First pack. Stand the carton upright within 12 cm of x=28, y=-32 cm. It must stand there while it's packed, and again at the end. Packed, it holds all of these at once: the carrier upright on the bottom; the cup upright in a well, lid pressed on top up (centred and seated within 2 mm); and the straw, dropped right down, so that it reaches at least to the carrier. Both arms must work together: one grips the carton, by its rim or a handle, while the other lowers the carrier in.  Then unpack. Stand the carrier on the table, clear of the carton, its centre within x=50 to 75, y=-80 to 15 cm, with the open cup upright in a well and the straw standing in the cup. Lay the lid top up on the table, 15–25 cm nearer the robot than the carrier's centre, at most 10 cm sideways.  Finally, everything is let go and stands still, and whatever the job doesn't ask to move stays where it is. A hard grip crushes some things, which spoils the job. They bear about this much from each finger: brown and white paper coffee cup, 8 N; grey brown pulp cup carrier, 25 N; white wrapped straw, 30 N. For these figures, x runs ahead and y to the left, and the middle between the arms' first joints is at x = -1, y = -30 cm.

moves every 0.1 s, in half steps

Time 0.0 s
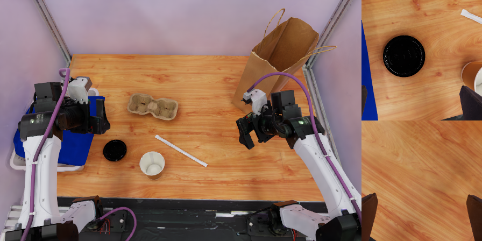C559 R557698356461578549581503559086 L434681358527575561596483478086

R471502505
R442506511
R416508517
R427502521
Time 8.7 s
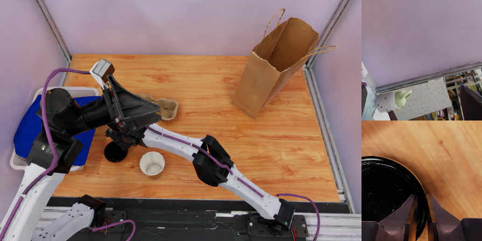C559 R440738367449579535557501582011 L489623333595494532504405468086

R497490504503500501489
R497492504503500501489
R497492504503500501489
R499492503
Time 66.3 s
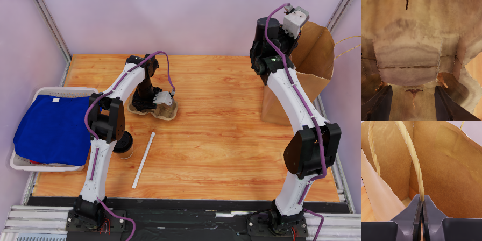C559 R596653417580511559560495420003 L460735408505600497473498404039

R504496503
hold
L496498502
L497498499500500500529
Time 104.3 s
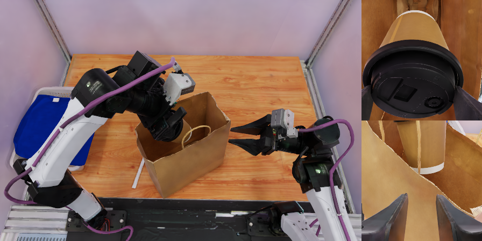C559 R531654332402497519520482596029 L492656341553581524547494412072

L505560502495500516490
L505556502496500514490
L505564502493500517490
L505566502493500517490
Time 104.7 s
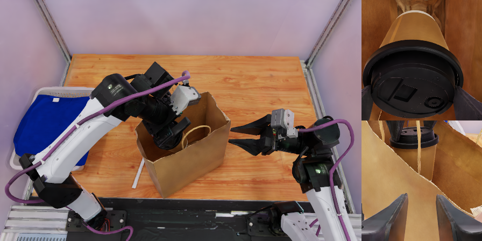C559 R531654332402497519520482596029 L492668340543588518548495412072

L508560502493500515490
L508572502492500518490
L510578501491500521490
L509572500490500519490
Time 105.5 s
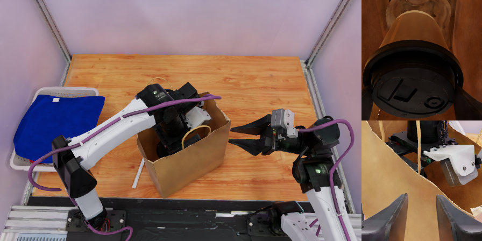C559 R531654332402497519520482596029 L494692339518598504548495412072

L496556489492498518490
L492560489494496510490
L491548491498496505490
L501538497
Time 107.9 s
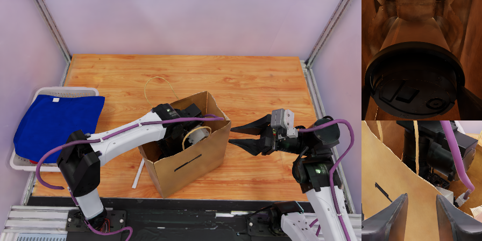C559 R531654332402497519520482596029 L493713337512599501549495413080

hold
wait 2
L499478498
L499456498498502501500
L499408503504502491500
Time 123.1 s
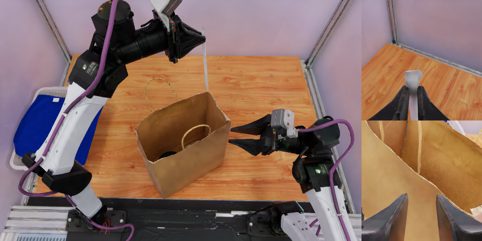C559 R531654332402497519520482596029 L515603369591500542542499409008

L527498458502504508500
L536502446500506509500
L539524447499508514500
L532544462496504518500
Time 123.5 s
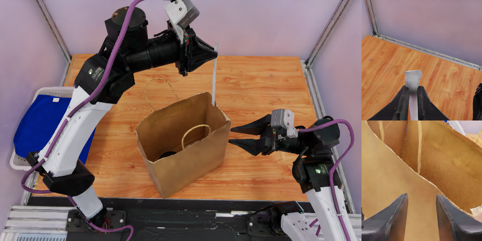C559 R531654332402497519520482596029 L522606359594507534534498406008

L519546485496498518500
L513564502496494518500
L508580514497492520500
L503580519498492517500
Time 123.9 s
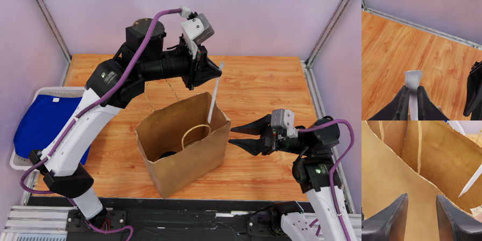C559 R531654332402497519520482596029 L526621358593522531533493406008

L496558514507492508500
L491536505512494498500
L489516501519494492500
L492510502522496486500
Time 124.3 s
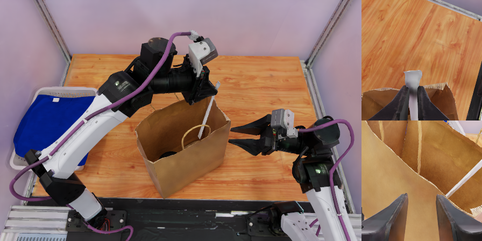C559 R531654332402497519520482596029 L525638357590532530534491407008

L497514506525496484500
L498516508524494485500
L500518509523494483500
L502516508524494482500
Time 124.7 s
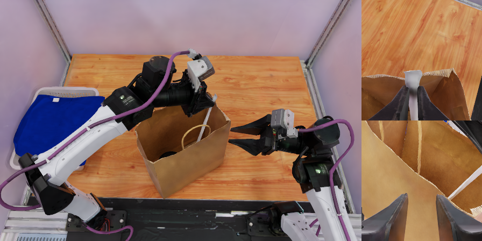C559 R531654332402497519520482596029 L524651356590533530534491406008

L499512507524494482500
L499514507521496484500
L500516509521496484500
L500514509520496487500
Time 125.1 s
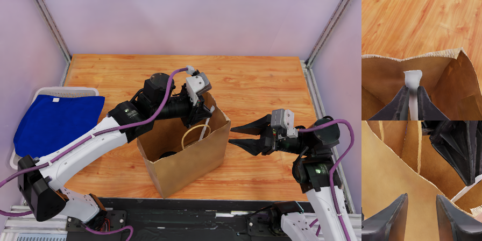C559 R531654332402497519520482596029 L524663355590533530534492406008

L507524508517496493500
L513524511513496500500
L516522512513496500500
L515534515510494501500
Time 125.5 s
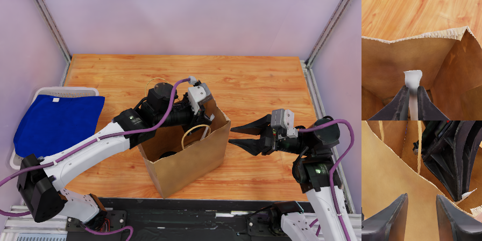C559 R531654332402497519520482596029 L525671353589535529534492406008

L513550520509494504500
L511536519510494501500
L509528520512494498500
L509516520515494494500
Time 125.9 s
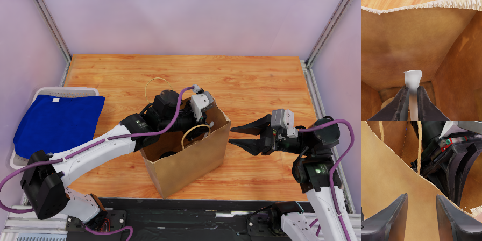C559 R531654332402497519520482596029 L525681353587541528535491407008

L509510520516496491500
L509498520516496491500
L509486520516496491500
L509478520516496491500
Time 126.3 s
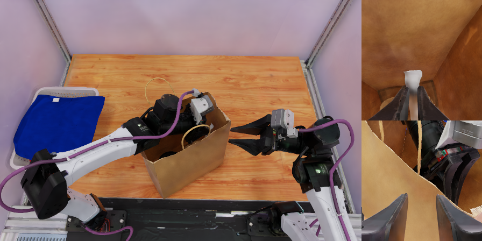C559 R531654332402497519520482596029 L525684353587540529535492407008

L508478519514496492500
L506480519514496492518
L505482518512496493518
L504484516511496494515
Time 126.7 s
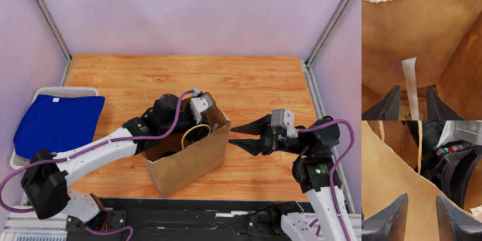C559 R531654332402497519520482596029 L526682354588537530535494407024

L502488512507496496500
L502494508
hold
hold
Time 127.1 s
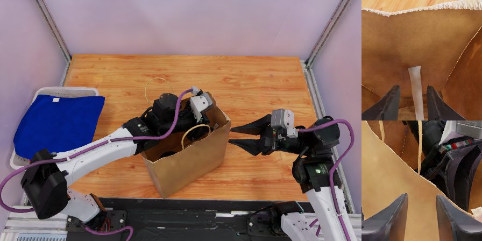C559 R531654332402497519520482596029 L526681356588534533536496407025

L499504498
L499504498
L499504498
L499504498
L491496496496494514500
L481488494492486527500
L473480492489478538505
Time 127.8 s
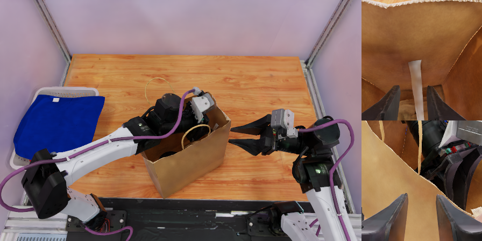C559 R531654332402497519520482596029 L526681355584541535539497408026

L469466494489472542505
L468482495490478535500
L467506498489484526500
L470520498490488519500
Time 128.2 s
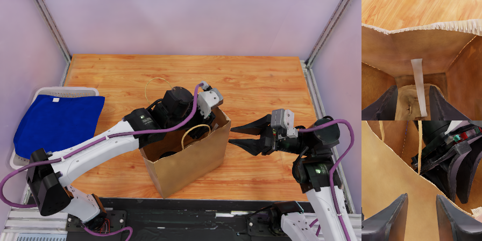C559 R531654332402497519520482596029 L524677354576552539546501411029

L479512500492492511500
L488500500496494505500
L494492501
L496486502
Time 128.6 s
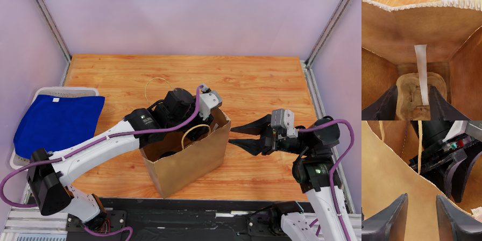C559 R531654332402497519520482596029 L521680354572557540548501412029

L499484503
L501486502
L502492499
hold
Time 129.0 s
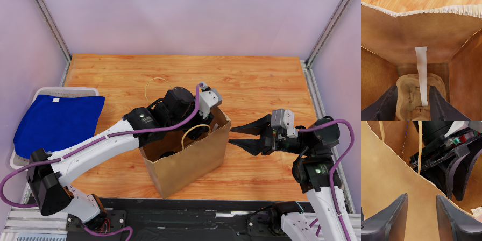C559 R531654332402497519520482596029 L522678354572556540549500413029

hold
R505488527500500496500 L485508493495500507508
R511476553501500493500 L468518483489500517508
R514464579501500490500 L455526477484500525506
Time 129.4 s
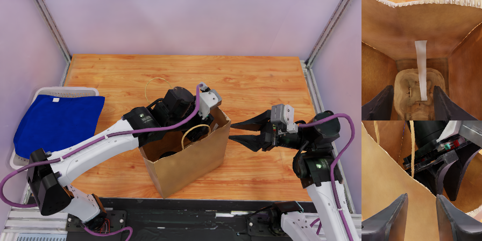C559 R531651336402498519519481596029 L520679353570560539549500413037

R513476566500500491500 L462524477486502521500
R514480559500498491511 L457530476486502524508
R515476556501498490511 L450536475484502529508
R517458564505496488508 L443538472482502533506
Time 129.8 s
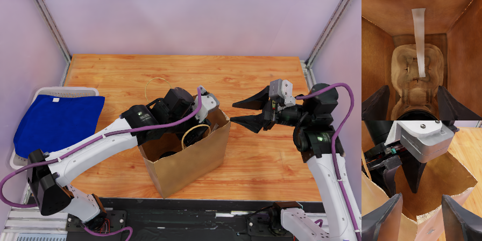C559 R533647348402502520520481596040 L514682349564569534549498413045

R513470550502498492500 L454530479487502526500
R514490554497496490500 L450538479484502529509
R514504559494496489500 L447544479483502532509
R514484572500496488500 L440546478481502536506
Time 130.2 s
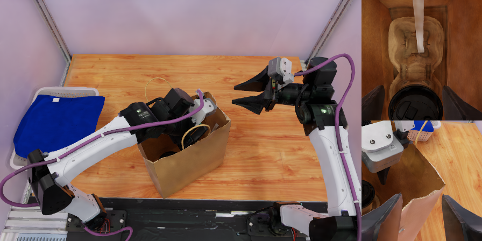C559 R535643360402508520518479596040 L509685346555578529549497413053

R513490552501496490500 L452538483484502529500
R509514550497494490515 L448538480484502529508
R509524550498492488515 L445540478483504532508
R508524569500492487510 L438542475481504536506
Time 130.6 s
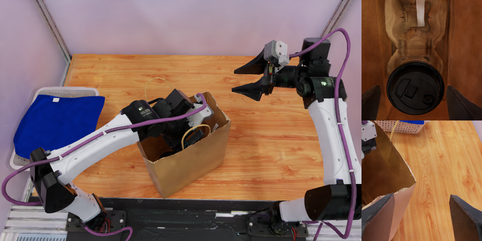C559 R535643371403513518515477596054 L503689343546586523549497413061

R507524551499494489500 L450534479484504529500
R505544543497494490500 L447536479484504529509
R502548538499494489500 L444536476482504530509
R501548552503494489500 L435540474481504536506
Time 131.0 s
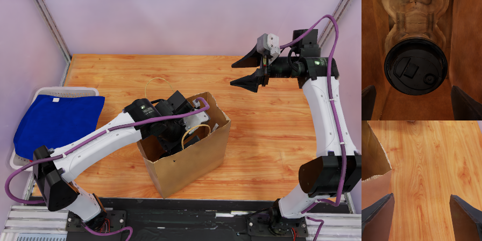C559 R536649381403519516511476597055 L497693340535592516549496413069

R500542541500496491500 L447534479484504529500
R492552539498494492512 L460526485489504522500
R482550535500494491512 L473514492493504513500
R476554543504492491509 L479510495494502510500
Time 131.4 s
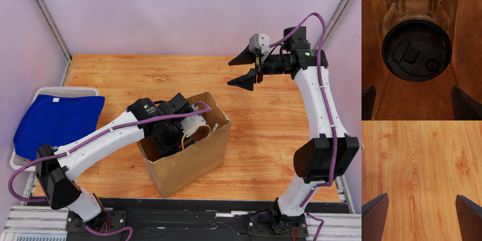C559 R535658388404524514508477597066 L493696338528595512550496413070

R480544534501494493500 L482510496496502509500
R480548538502496492500 L485510497495502507500
R477546542505496493500 L487508498497502506500
R470552546506494494500 L492508498
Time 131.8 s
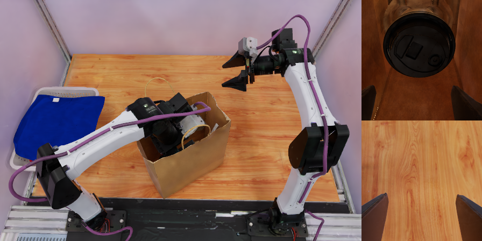C559 R532668394405529512506479598066 L491696337526596511549496413070

R475540538507496496500 L495506498
R475546541504496495509 L499504498
R473546542506496494509
R464558547504496495506
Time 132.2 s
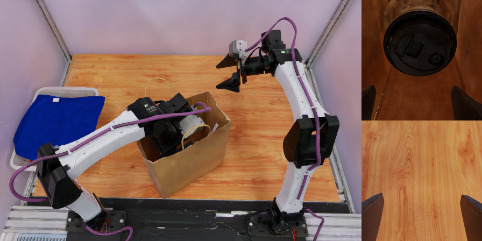C559 R529676400406532510503478598074 L491697337525596510549496413070

R470548537504496495500
R471548539504498495500
R469548540504498495500
R464556547504498495500
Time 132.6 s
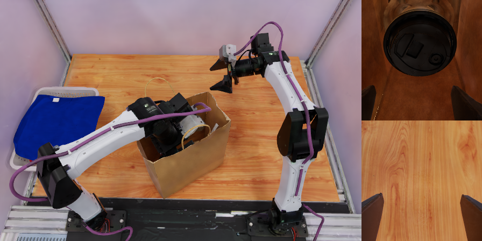C559 R525686406407536510501477597074 L491697337525596510549496413070

R468546538
R468548538
R469544540504500498500
R465546544504500498500
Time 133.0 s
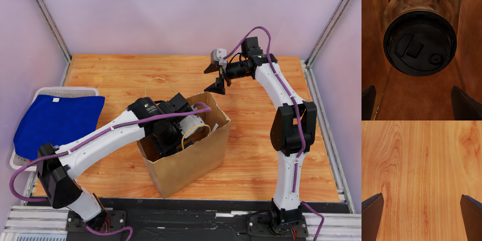C559 R521695411408538509500477597074 L491697337525596510549496413070

R468542538
R470538532501498497511
R477528529502498499511
R477518529504498498508
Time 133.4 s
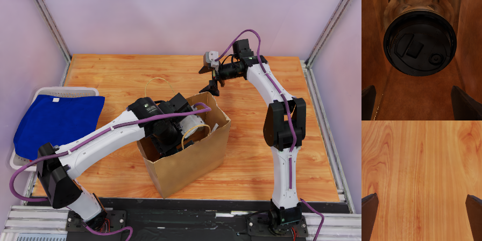C559 R517703416409541509499478597085 L491697337525596510549496413070

R479520520
R481518515
R483516511
R486510512
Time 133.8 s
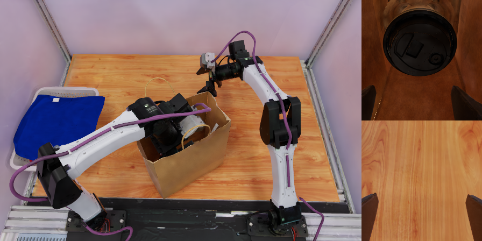C559 R515707418410542508499478597085 L491697337525596510549496413070

R484506513
R484506513501498502500
R483506511
R486504508
